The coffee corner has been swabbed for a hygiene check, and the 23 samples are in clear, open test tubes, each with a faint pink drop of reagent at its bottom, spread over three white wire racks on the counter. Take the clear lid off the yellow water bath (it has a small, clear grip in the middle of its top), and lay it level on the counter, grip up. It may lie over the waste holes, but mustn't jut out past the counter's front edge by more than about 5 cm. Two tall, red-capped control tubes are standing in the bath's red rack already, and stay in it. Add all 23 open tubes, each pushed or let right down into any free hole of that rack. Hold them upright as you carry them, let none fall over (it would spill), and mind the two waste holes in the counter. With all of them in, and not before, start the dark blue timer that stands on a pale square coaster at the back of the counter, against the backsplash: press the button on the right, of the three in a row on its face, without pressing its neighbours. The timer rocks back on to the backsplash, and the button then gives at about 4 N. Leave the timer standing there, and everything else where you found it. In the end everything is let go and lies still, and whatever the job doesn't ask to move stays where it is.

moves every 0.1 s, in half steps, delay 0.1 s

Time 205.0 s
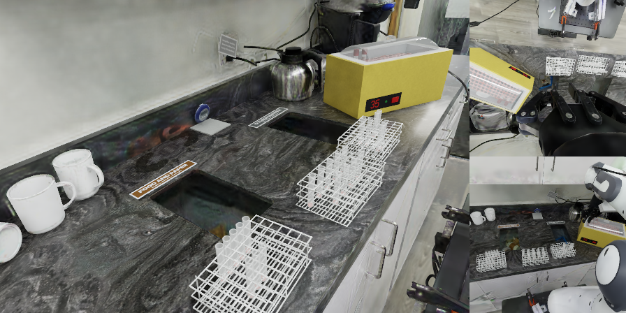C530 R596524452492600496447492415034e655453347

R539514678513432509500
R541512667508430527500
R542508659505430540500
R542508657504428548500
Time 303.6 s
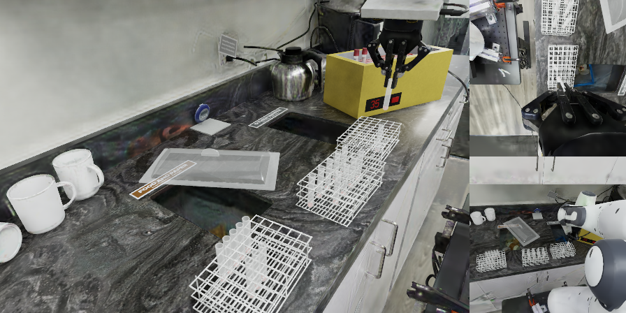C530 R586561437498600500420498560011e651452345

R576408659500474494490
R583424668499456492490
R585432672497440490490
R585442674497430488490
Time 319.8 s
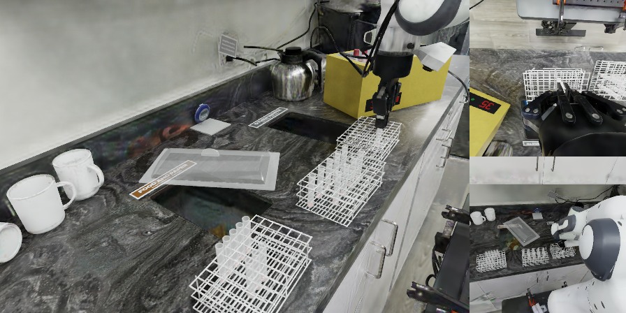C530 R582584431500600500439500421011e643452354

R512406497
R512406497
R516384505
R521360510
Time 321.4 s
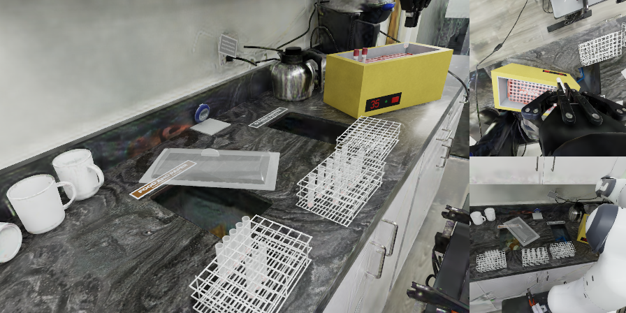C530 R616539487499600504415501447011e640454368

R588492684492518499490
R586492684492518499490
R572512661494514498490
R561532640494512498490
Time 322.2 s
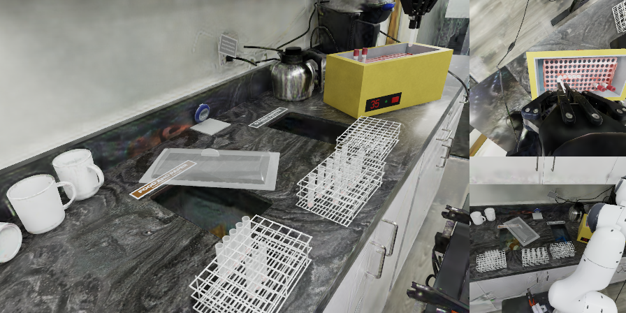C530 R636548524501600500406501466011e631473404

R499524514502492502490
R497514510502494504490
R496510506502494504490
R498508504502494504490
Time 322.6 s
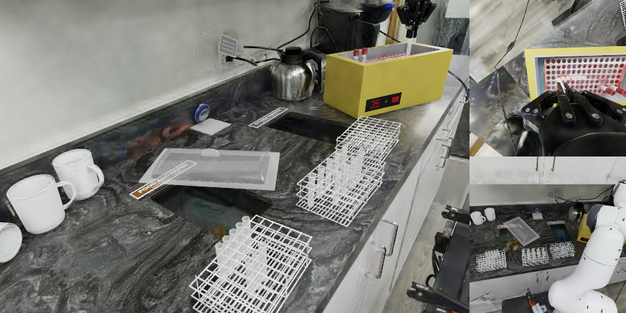C530 R636554526502600499406502465011e630476407

R498506502502494504490
R498506500500494504490
R496502500500492504490
R496498500500492504490
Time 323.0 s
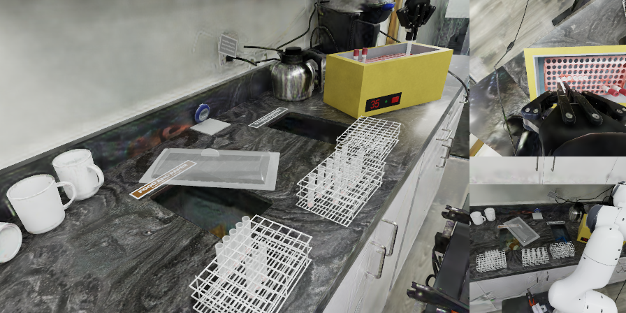C530 R636556526502600499406502466011e630476407

R496496500502494504490
R496494500502494504490
R496494500502494504490
R496494498500494504490
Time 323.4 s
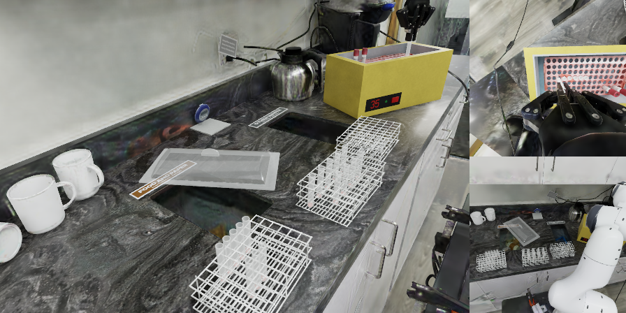C530 R636556527502600500406501465011e630476407

R500494498
R502494496
R502494496
R502496496
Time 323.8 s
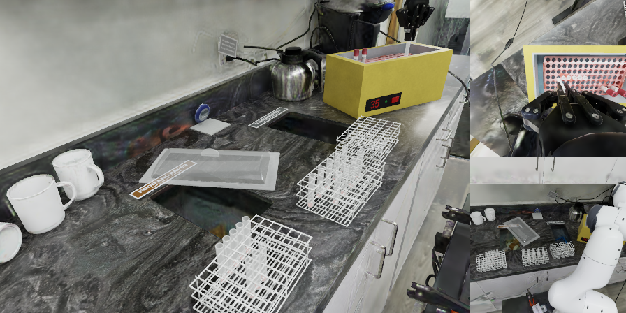C530 R636556527500600500407500462011e630476407

R502496496
R500496496
R500496496
R500498496
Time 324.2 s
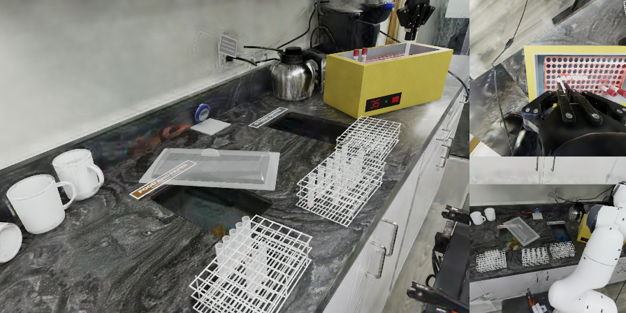C530 R636556527500600500407500462011e630476407

R500500496
R500500496
R500502496
R500500496
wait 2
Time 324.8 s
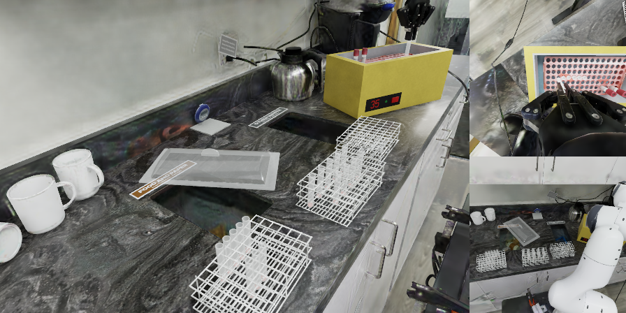C530 R636556527500600500407500462011e630476407

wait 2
R500502498
R500504498
R500508498
R500510500
R500510502
R500512504
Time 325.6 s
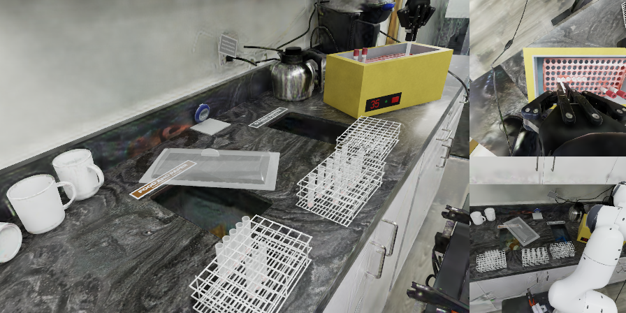C530 R636557526500600499407500463011e630476407

R500514504
R498516506
R498522506
R500526506
R500524506
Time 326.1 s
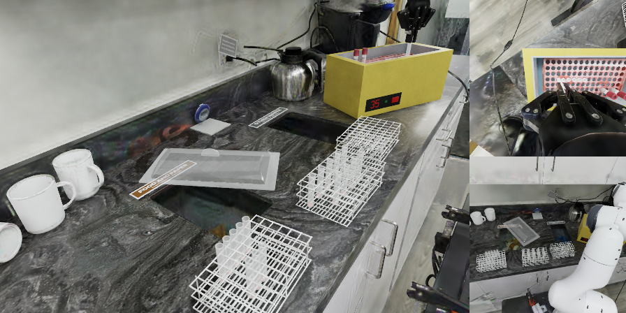C530 R636558525500600498407499463011e630476407

R499524508
R499524510
R499524510
R499526512
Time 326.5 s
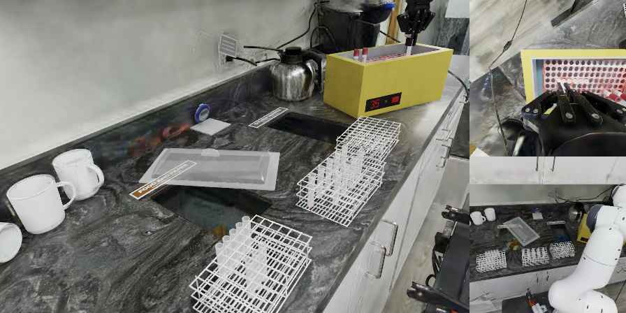C530 R636560525500600498407499463011e630476407

R499528512
R499528512
R499530512
R499532512
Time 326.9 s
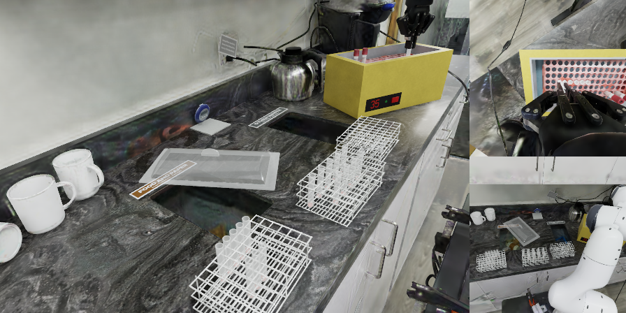C530 R636562525500600499407499463011e630476407

R499530512
R499532512
R499534512
R499534512
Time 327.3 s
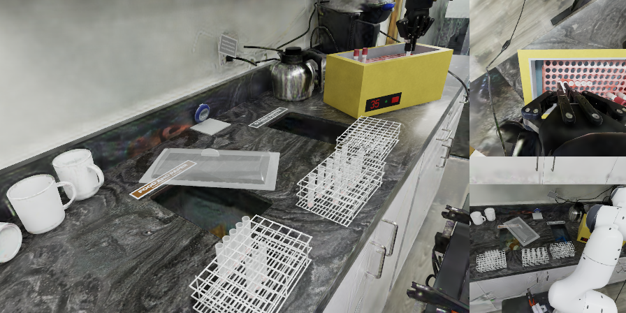C530 R636564525500600499407499463011e630476407

R499530512
R499524512
R499520512
R499518512
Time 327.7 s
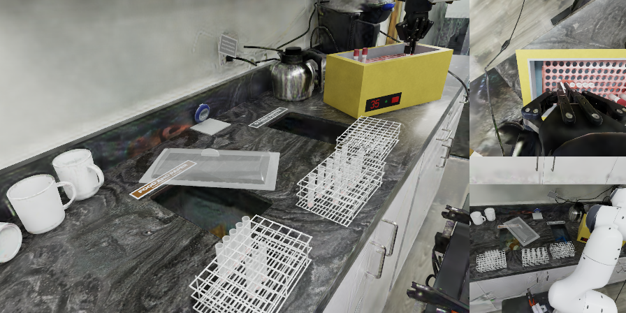C530 R636566525500600499407499463011e629476407

R499514512
R499510512
R499502512
R501498508
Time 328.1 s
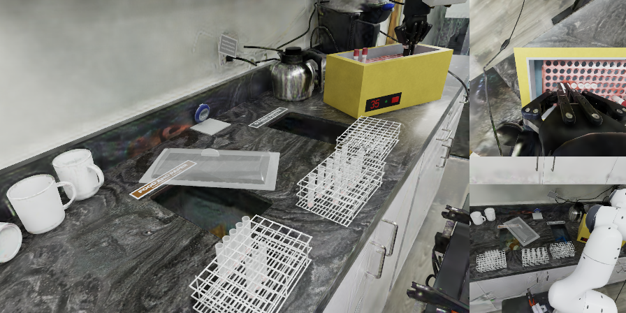C530 R636568525500600499407500463011e629477408

R501498508
R501498508
R501498508
R500498506
R500498506
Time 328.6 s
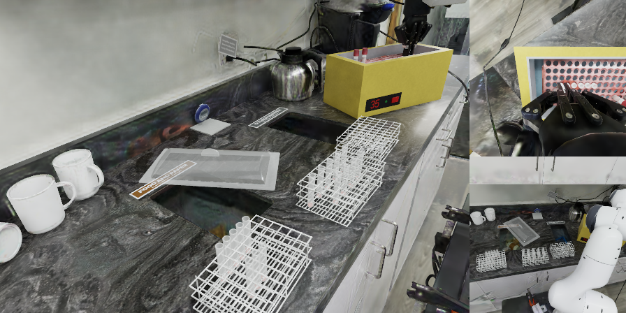C530 R636568526500600500407500463011e629477408

R500498504
hold
hold
hold
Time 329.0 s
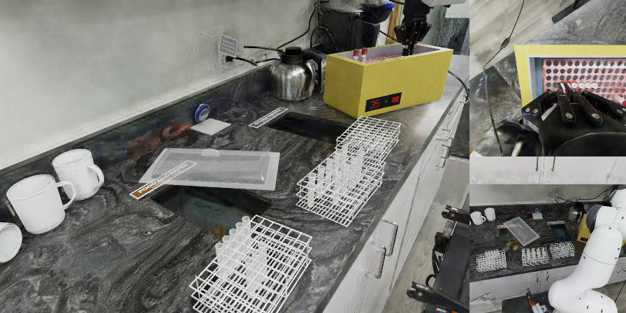C530 R636568526500600500407500462011e629477408

hold
hold
R502500498500500500515
R502500498500500500515
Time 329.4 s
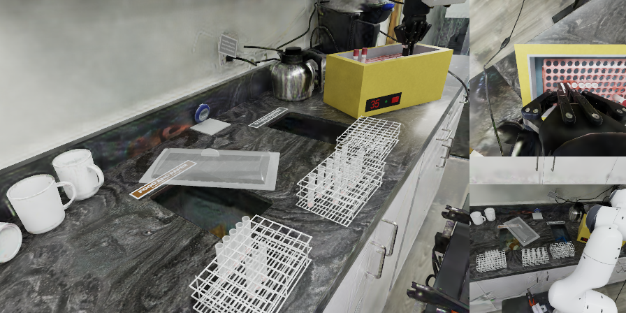C530 R636568526500600500407500462011e629478408

R502500498500500500515
R500500498500500500507
hold
hold
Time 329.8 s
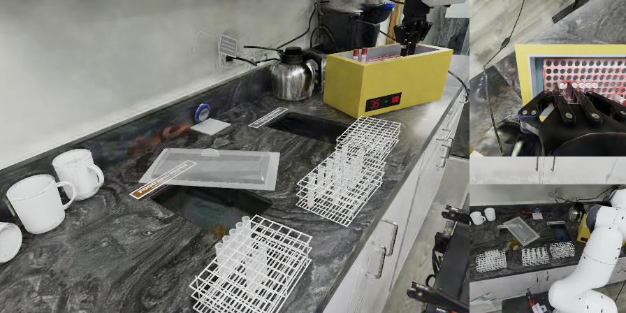C530 R636568526500600500407500462026e629477408

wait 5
R500474498
R500448498
R488404477
R476368454
R449382404496492498500
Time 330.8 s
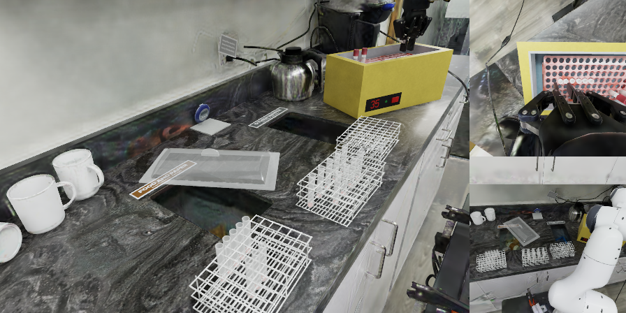C530 R635562527499600501408500462026e630476406

R424410361496488496500
R403452327496486496500
R395482303496486498500
R397496299498486500500
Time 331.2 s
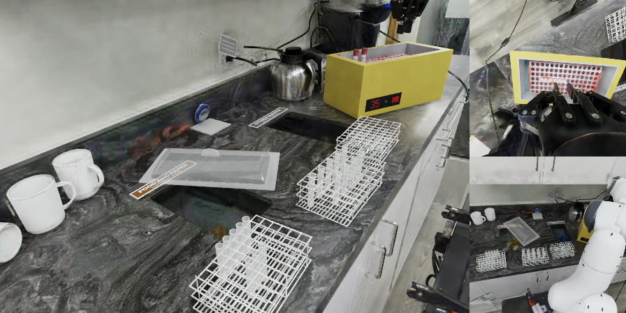C530 R623548514500600501411501454026e630466394

R401500297500486500500
R403504297500484500500
R403506299502482500500
R403518303502480502500
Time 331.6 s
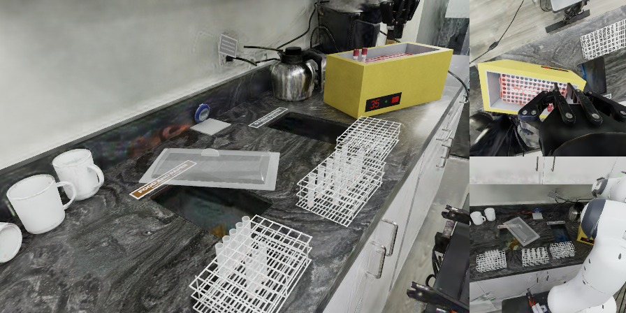C530 R606548489501600499416500446026e634456375

R408528308504480502500
R410538312504478500500
R414544316504478500500
R414546320504478500500
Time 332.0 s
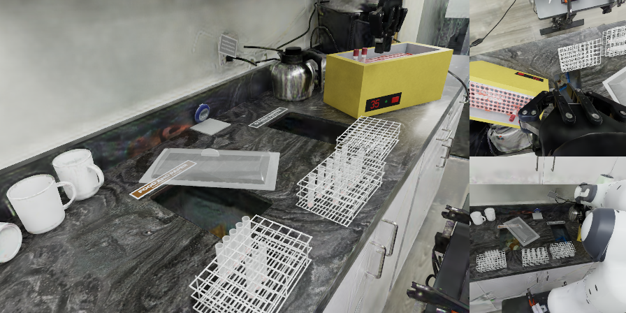C530 R589551463500600498424499435026e641452361

R415546324504480500500
R417546328504486500500
R415546330504490500500
R418544336504494500500
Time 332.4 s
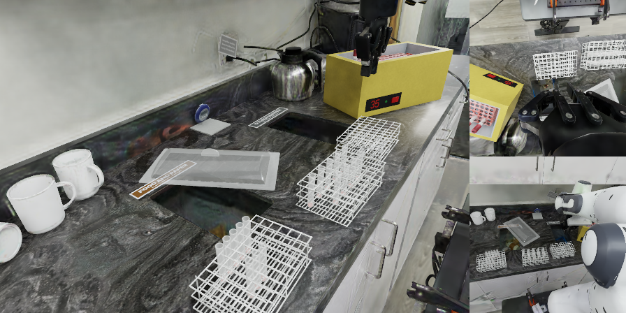C530 R573558439500600498432499427026e645452352

R418542340504496500500
R429546359502498502500
R441552378
R466562416
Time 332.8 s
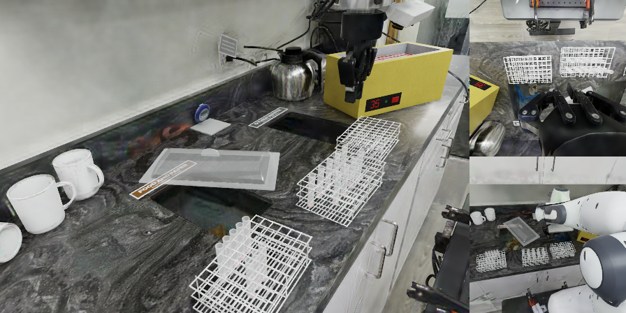C530 R558564416501600500436500423026e645452348

R482570445
R496570470
R501566484
R501556488
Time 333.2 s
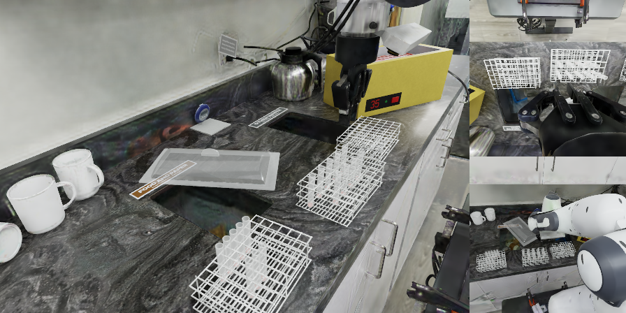C530 R555573408500600500437500422026e643452349

R501546490
R501536490
R501528490
R501522488
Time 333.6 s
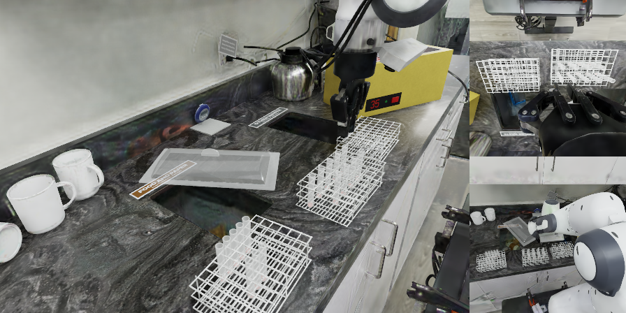C530 R555579409500600500437500423026e640452351

R501520488
R503516488
R503514488
R503510488
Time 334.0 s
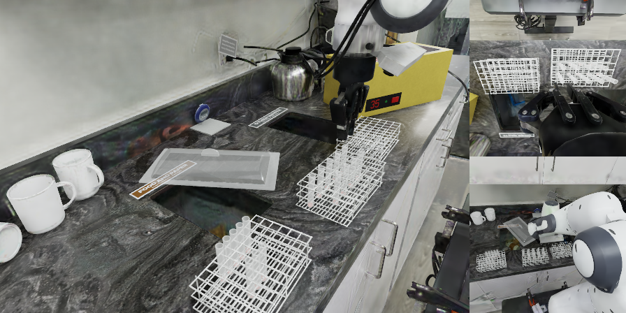C530 R555580409500600500437500423026e639452352

R503510488
R503508488
R503508488
R501508490
R501504492
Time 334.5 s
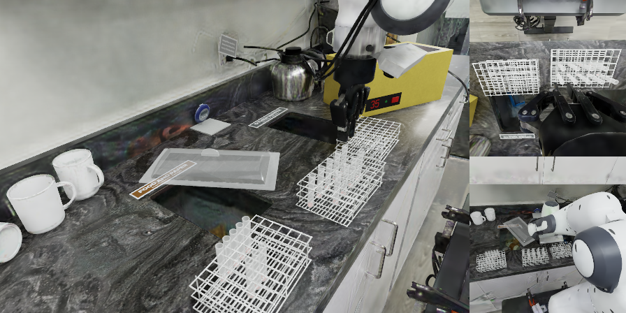C530 R555581408500600500436500424026e639452352

R500502496
hold
hold
hold
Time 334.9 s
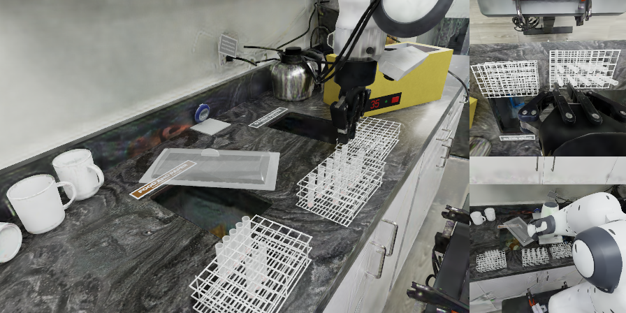C530 R555582407500600500435500424026e639452352

R500508500500498500500
R500516498
R500526498
R500534498
R498536500
R498536502
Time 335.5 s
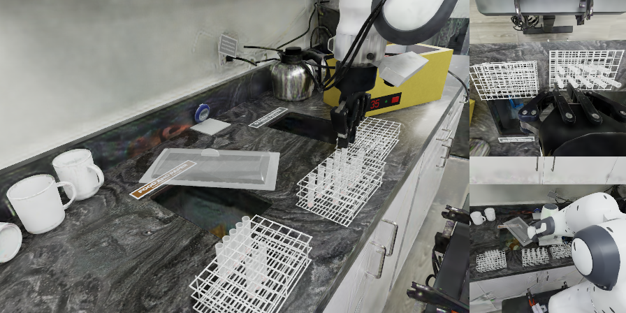C530 R555584407500600500435500424026e637452353

R498530502
R498524502
R498516502
R498508502
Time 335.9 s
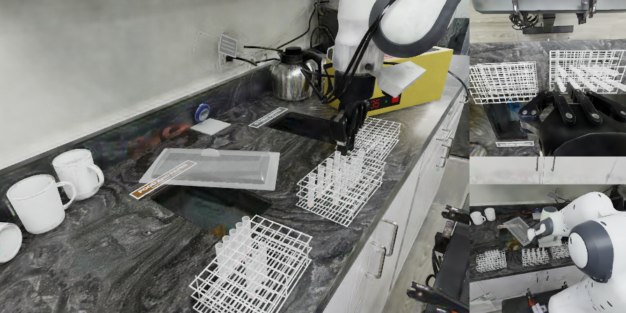C530 R555589407500600500435500424026e634452355

R498504502
hold
hold
R498502500500498500473
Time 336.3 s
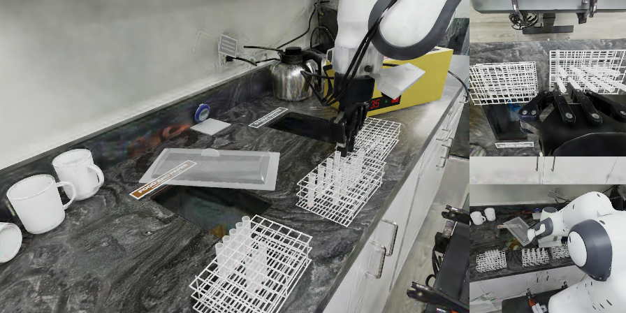C530 R555589407500600500435500424026e634452355

R498502500500498500473
R498502500500498500477
R500502502500498500486
R500502502500498500488
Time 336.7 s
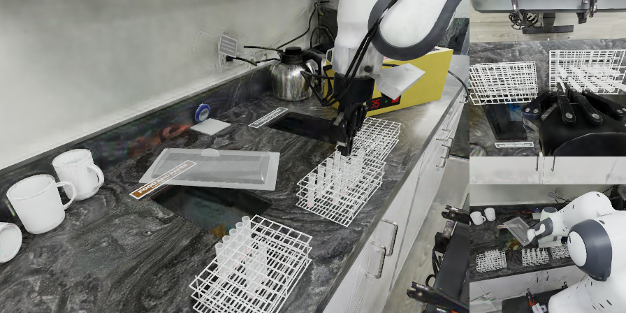C530 R555589407500600500435500424012e634452355

R500502502500498500488
R500502502500498500488
hold
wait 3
R504482500
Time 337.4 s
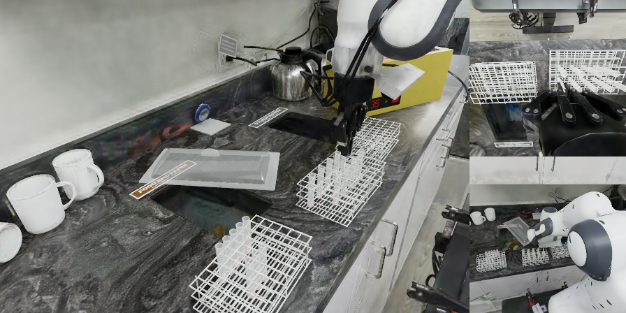C530 R555589407500600500436500423011e634452355

R508464499
R508444499
R510424499
R510410497
R512404497
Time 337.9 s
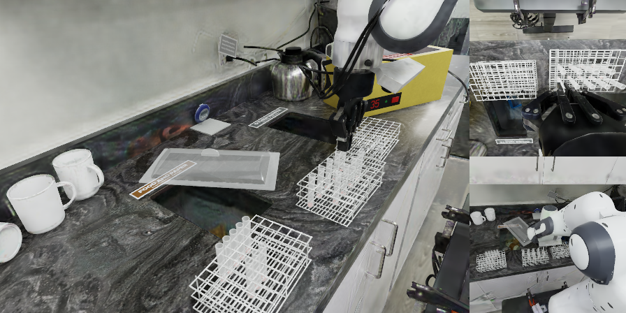C530 R554585407500600500436500423011e636452354

R514402497
R514402497
R516382501
R521362506
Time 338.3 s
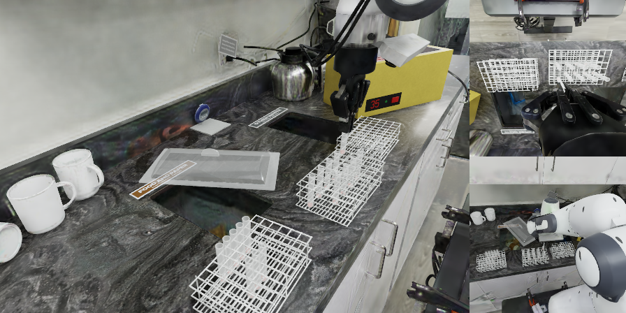C530 R554574407499600501436500423011e643452349

R544362551500512498490
R567372593500522498490
R590398636500528498490
R602420657500532496490
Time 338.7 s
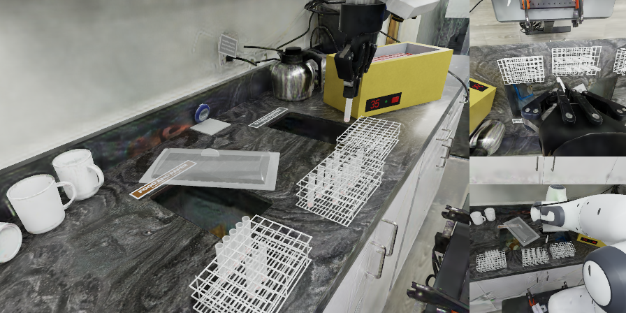C530 R557557414498600500432499427011e649452345

R604434663500530494490
R600440663498528494490
R596444663497522492490
R593446668497516492490
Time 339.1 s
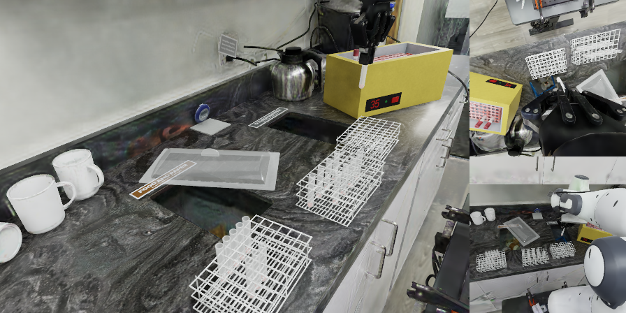C530 R572548438497600501421498438011e649452348

R593448670497514492490
R593450670497512492490
R595456671495514492490
R593462672495516492490
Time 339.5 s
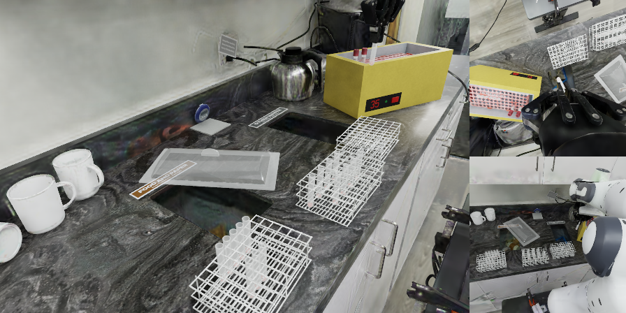C530 R585542463497600502417499444011e643452357

R591472672494520494490
R589478672494522496490
R585482670494522496490
R583482666494522496490
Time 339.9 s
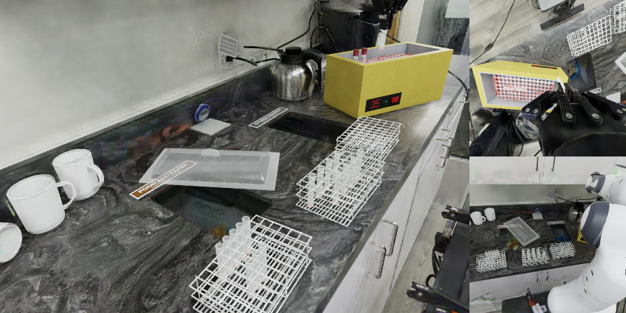C530 R599539488499600502412500453011e635455372

R569504641494518496490
R555524618494516496490
R534544576496510496490
R517552545496506496490
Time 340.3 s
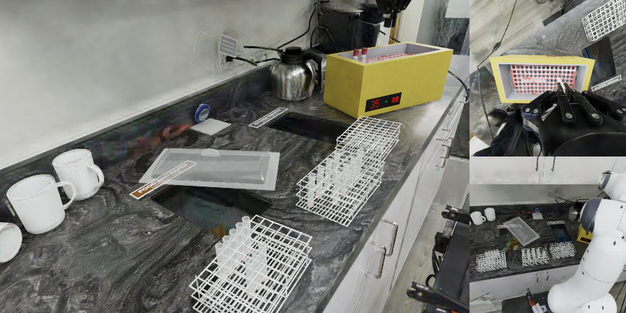C530 R610543508499600502408500461011e629462387

R508542521
R505530512
R505516508
R506508504
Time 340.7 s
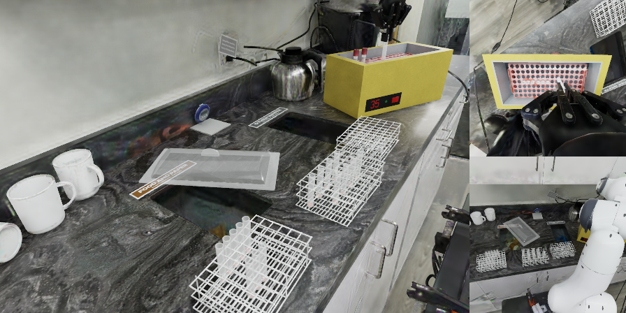C530 R611553511502600500408501462011e626466394

R506502500
R506500498
R506498496
R506496496
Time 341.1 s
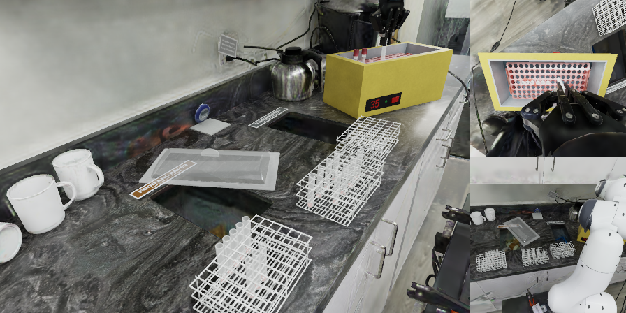C530 R611556512502600500408502462011e626467395

R506492496
R506490496
R506488498
R506488498
R506488498
R506488498
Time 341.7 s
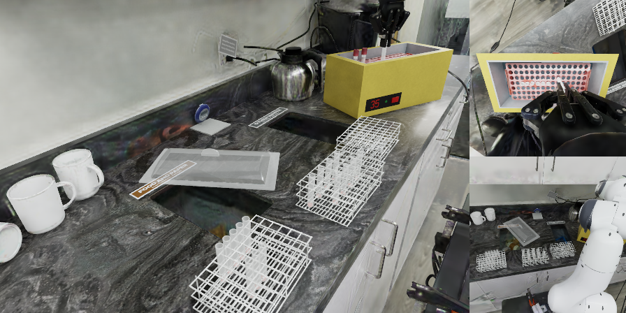C530 R611557512502600500407501462011e626467395

R504490496
R502492494
R499494492
R499498492
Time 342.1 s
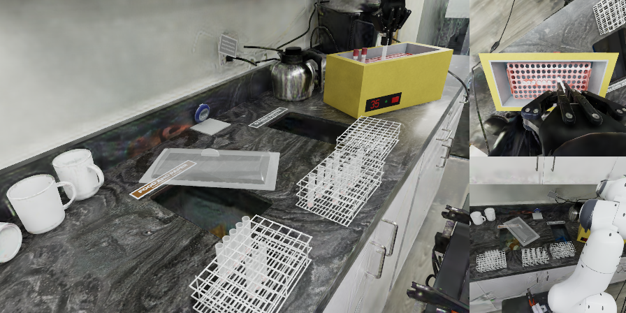C530 R612556513501600500407501463011e626467394

R500500494
R500502494
R498502496
hold
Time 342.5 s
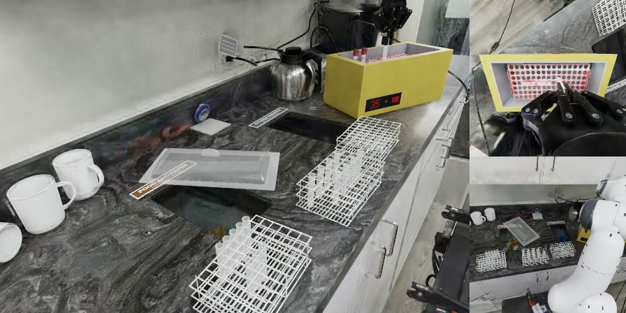C530 R612555512501600500407501463011e626466394

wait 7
R500500502
hold
R500504502
R500508502
R500510502
R500514502
R500518504
R498520504
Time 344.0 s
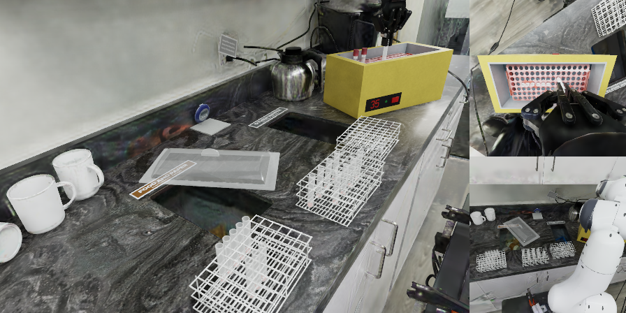C530 R611556511501600500407500463011e626466394

R498522506
R498526506
R498524504
R498528504
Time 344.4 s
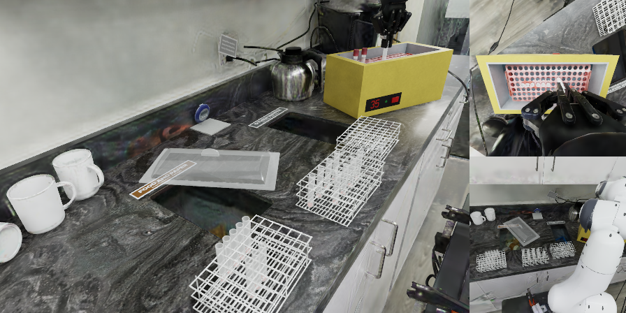C530 R611557511501600500407501463011e626466394

R498530504
R498526506
R498528506
R499530508
